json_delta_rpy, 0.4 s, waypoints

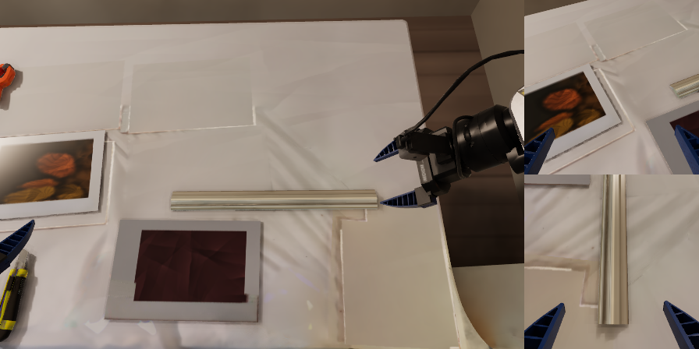R 456 -231 105, -2 65 -76, 100 3 0, 85. L 347 413 232, 76 -31 -57, -37 -93 1, 102. Camera 150 -19 841, 40 3 -92, 0 -100 -3

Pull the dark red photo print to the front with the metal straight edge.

{"done": true}
